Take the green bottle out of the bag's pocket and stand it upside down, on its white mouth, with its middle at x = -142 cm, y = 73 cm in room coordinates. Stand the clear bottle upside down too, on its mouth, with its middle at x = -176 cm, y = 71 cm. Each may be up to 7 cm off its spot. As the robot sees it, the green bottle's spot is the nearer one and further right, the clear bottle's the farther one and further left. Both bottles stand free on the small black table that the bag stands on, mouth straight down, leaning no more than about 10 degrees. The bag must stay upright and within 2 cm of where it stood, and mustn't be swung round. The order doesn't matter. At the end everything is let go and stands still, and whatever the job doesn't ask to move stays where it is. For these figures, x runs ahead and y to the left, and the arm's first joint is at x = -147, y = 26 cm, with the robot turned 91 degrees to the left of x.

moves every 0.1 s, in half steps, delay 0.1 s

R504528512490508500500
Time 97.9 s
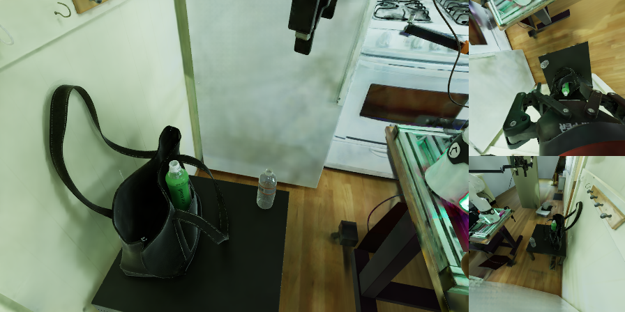C544 R528538351506597523450523416089e643467350

R509554524482518501500
R511566528476522503500
R513578536472528503500
R515582537470530505500
R515572533474528505500
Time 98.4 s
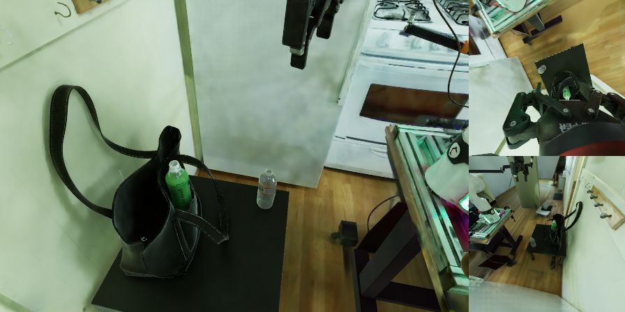C544 R529548355508599513442515420089e643466351

R515574533472528507500
R517576533470528507500
R515568529472526507500
R517572533472526507500
R515576535472528507500
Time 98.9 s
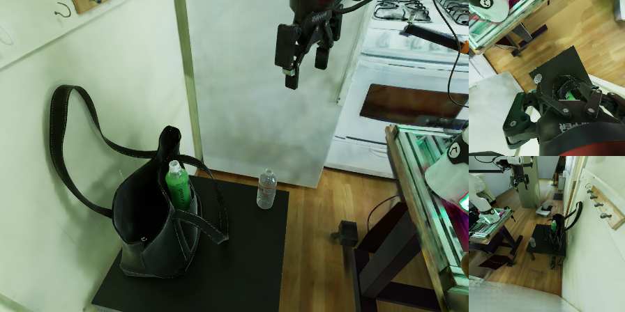C544 R531562361508600494429502430089e642466353

R513570532474524507500
R513576536472526507500
R511578536470526507500
R509572534472524505500
R509576538472526505500
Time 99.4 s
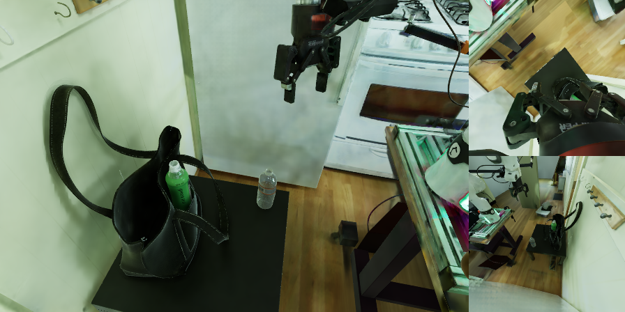C544 R535576367503597477418489443089e640466356

R509580538472528505500
R507572534474526505500
R507576538472526505500
R508580540472528505500
R505572538474524505500
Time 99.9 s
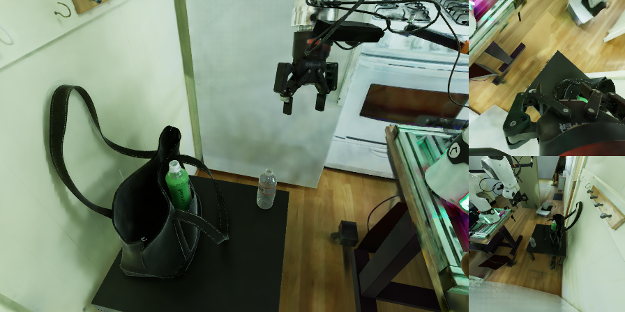C544 R537589373497592460410480460089e633466361

R508578542474526505500
R508582542472528505500
R505574538476526505500
R508580542476526505500
R506582544474528505500
